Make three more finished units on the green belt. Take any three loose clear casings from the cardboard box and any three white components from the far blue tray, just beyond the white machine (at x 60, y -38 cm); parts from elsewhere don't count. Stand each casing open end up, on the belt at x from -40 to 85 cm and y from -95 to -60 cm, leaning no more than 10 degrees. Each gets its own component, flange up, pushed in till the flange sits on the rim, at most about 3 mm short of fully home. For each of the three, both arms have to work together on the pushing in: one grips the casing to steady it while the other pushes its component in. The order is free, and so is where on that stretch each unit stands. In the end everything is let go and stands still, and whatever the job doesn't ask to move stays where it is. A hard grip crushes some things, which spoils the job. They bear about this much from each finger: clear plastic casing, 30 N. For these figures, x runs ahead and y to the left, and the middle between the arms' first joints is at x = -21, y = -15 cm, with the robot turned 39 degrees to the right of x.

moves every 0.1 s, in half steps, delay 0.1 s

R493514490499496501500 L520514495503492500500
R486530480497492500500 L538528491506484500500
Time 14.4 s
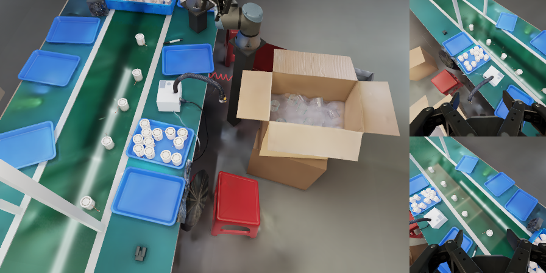C563 R395715608461586467435500576087 L494716501465587467433501574087

R470562457493480501500 L578556481511468500500
R456592437490472501500 L611578474516454499500
R443622417486462502500 L644600465520440498500
R432646402484456504500 L665616461523430498500
R425660395483450505500 L679624459526422498500
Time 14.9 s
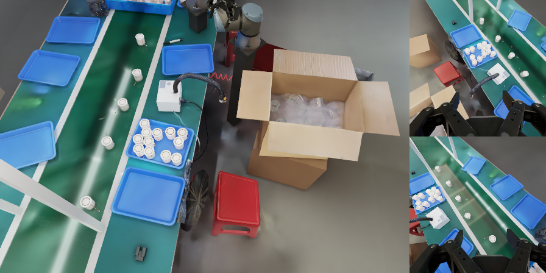C563 R390725600465585460427502568087 L507724497471590466421497561087

R421670391480446505500 L685630459528418498500
R421674388480444505500 L689632458528416498500
R419676386480444505500 L691634459530414499500
R419676386480444505500 L692634458530414499500
R419676386479442507500 L692636461530414499500
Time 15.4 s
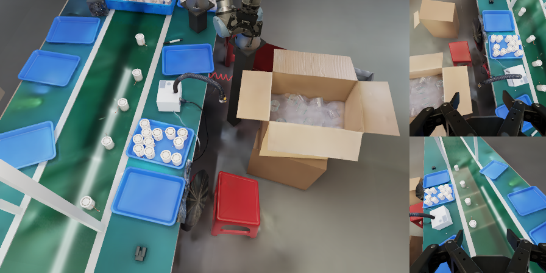C563 R377753581478579442410506542087 L537746490487595471402492517087

R419676386477442505500 L690638462528416498500
R419678386477442505500 L689640466528416498500
R418676385477442505500 L686644472527420499500
R418676385477442505500 L684648479527422499500
R419678386477442505500 L680654486524426499500
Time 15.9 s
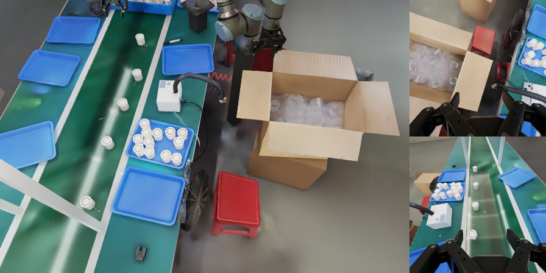C563 R366776565494572431401507515087 L562765485497598481403493477087

R419678386479444504500 L677658491523430501500
R422680386479444504500 L671662500520436500500
R425682386479446504500 L668666505518440502500
R433686389479446504500 L661670515516444502500
R442690390477448502500 L656674522514448503500
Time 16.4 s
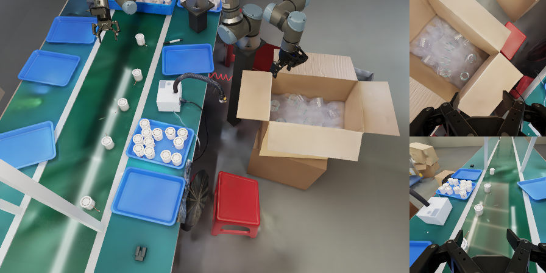C563 R355803547515564425401505485087 L589788483501600493417497444087

R454696394479450501500 L648676530511452503500
R464698396477452499500 L642676536508456503500
R481698405479456498500 L618652537506464503500
R496696409479460495500 L597628535506472503500
R507670427482468495500 L564588524503482503500
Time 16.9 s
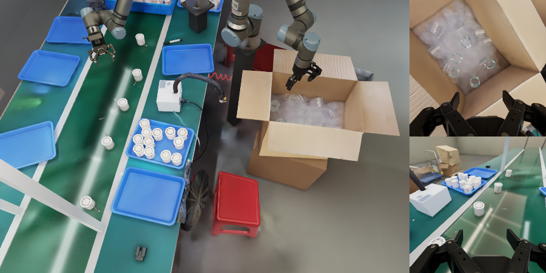C563 R348831531534555424409502460087 L611814487501600499433499426087

R516646441485474495500 L541556517501490501500
R515600461490482496500 L522530509
R510564476494490497500 L511516506
R507536487496494498500 L506508503
R504518493 L501504501
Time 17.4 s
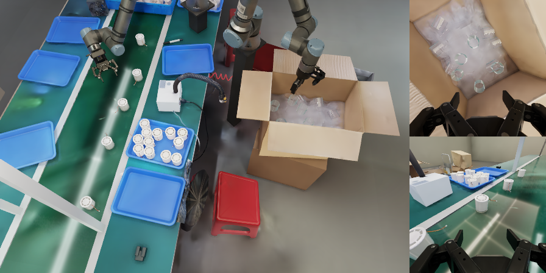C563 R349851523545549425414500448087 L617822489500600500438500422087

R502510496
R501506499
hold
hold
hold
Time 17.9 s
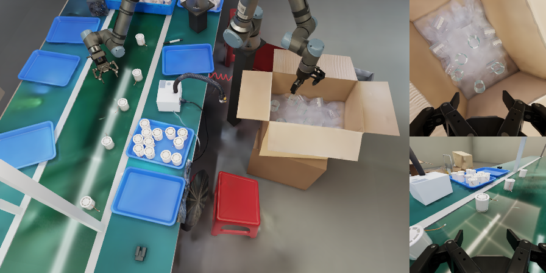C563 R349853523546548425415500447087 L617823489500600500438500422087

hold
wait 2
L520518503500502500488
L538540508500506500488
L573576516500514500488
L604608522500518500490
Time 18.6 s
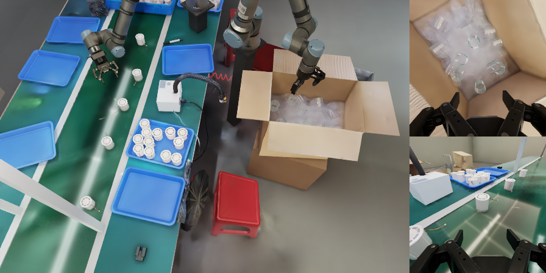C563 R350853523546548425415500447087 L619825490500600500437500422084

L622638527500522500500
L632660529500524500500
L620678527500522500500
L603690524501520499500
L573672519501514499500
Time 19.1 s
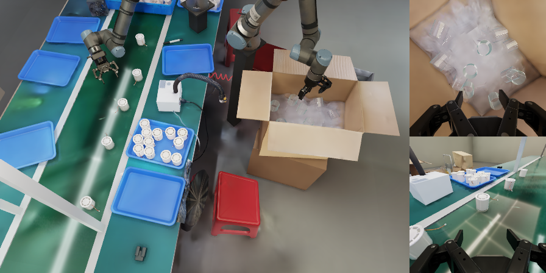C563 R350853523546548426415500448087 L637848494499600500428499431075

L548652512501510499500
L527608508
L515570505
L508538503
L506520503
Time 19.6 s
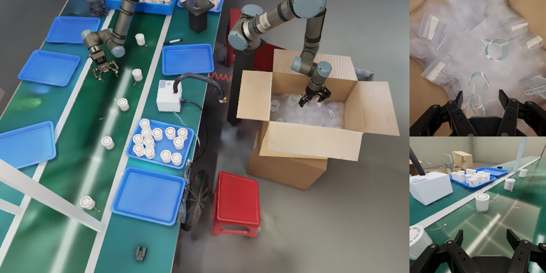C563 R350853523546548425415500448087 L643866495500600500425500434075

L504510502
L503504500
hold
hold
hold
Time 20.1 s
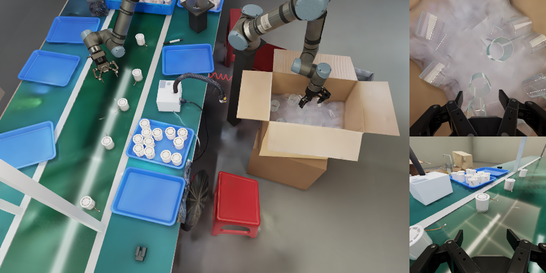C563 R350853523546548425415500448087 L643867495500600500425500434075

hold
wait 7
L499520501
L499538501
L499556501
L499566501
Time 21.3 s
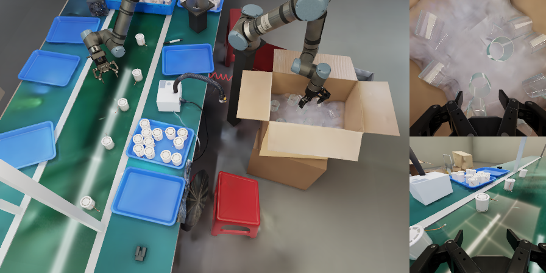C563 R350853523546548425415500448087 L643868495500600500425500434075

L501566501
L501564501
L501548501499500501482
L501532501499500501482
L503520500499498501482
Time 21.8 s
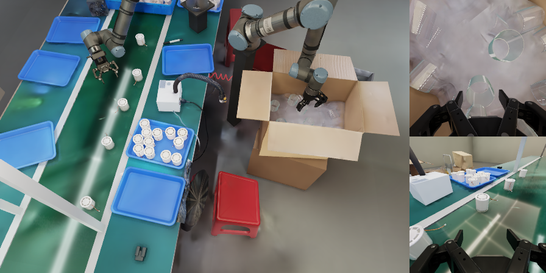C563 R350853523546548425415500448087 L643877495500600500425500434075

L503510500
L503506500499498499491
hold
hold
hold
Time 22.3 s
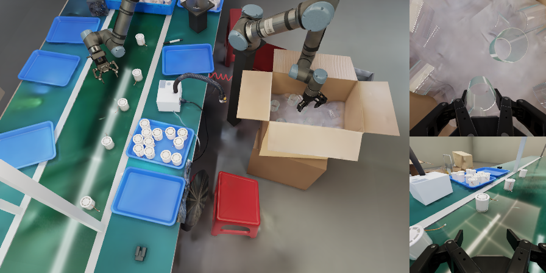C563 R350853523546548425415500448087 L643879495500600500426500433058

hold
hold
hold
L499480501
L500462500
L500430500
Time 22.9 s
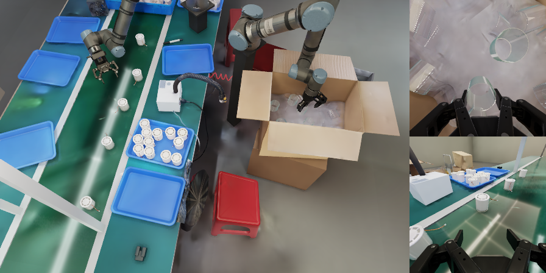C563 R350853523546548425415500448087 L643878496500600499426500433057

L500404500
L500394500
L500390500
L500416500
L500444500
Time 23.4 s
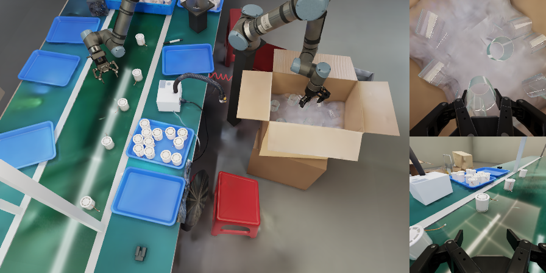C563 R350853523546548425415500448087 L643866496500600500426500433057

L500468500
L500484500
L501492499
L501494499
hold
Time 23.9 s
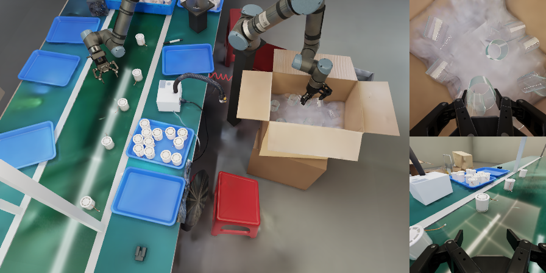C563 R350853523546548425415500448087 L643861496500600500426500433057

hold
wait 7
L499464501
L499426501
L491372503
L486330502
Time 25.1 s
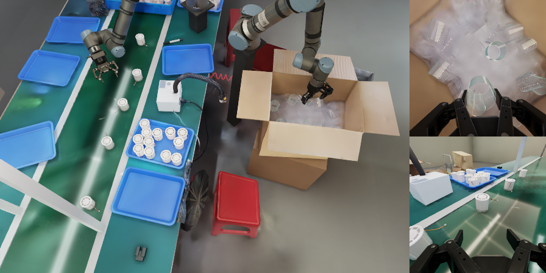C563 R350853523546548425415500448087 L643855495500600499426500433057

L467304503
L450288503
L421292504
L397298505
L364318505501502501500
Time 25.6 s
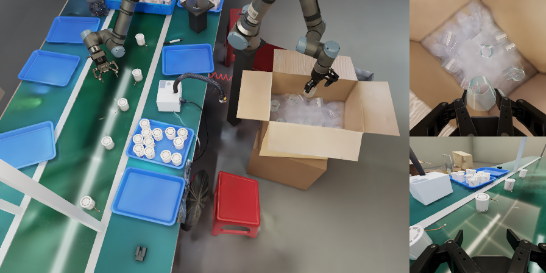C563 R350853523546548425415500448087 L638828495500600499426500433057

L341336508
L317362508
L300384508500504500500
L288404509
L280420510
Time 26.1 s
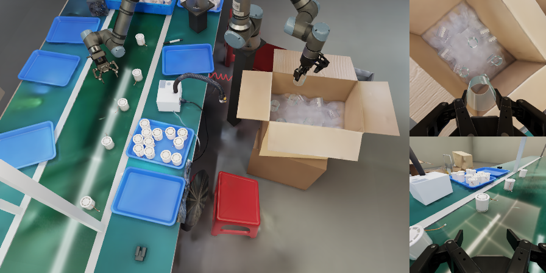C563 R350853523546548425415500448087 L614804496500600500425500434057

L276428512500504500500
L275434510
L273436512
L273438512501504501500
L273440512
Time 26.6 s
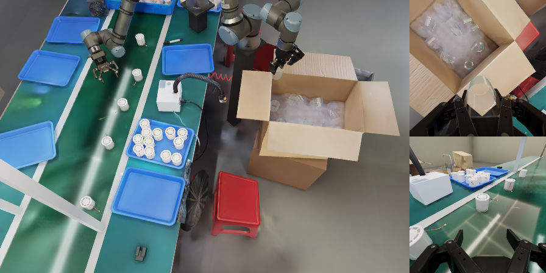C563 R350853523546548425415500448087 L581792496500600499424500436057

L273440514
L273442514500504500500
L273444517
L272452521500504500500
L272456524
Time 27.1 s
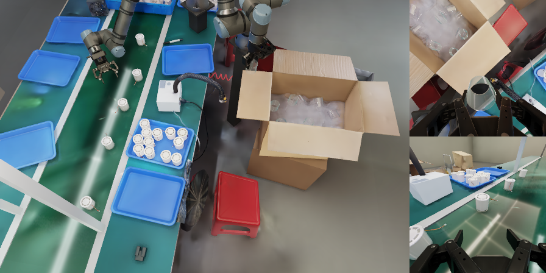C563 R350853523546548425415500448087 L543783498500600500422500437057

L270464528500504500500
L270470531500506500500
L269476536500506500500
L269482538500506500500
L267490540500506500500
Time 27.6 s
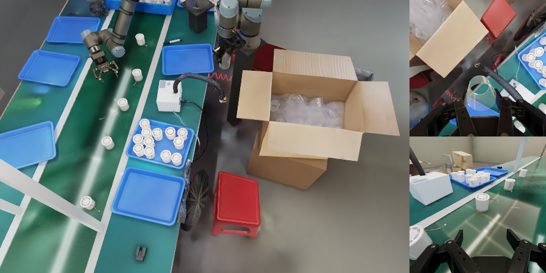C563 R350853523546548425415500448087 L512778501500600500421500439057

L268498541500506500500
L267510540
L269520538500506500500
L270534534
L270544531500506500500
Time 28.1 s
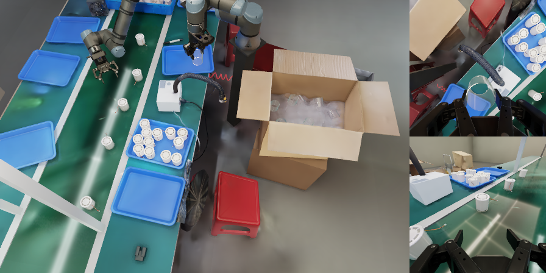C563 R350853523546548425415500448087 L474779507500600500419500442057

L273558526
L275568522
L280582516500504500500
L283592510
L288602506500504500500
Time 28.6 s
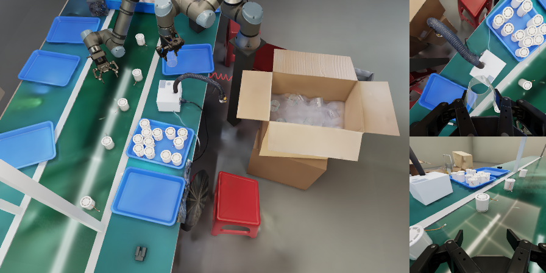C563 R350853523546548425415500448087 L444787509500600500417500444057

L291610503
L293616501
L295618499501504501500
L296620498
L298620499
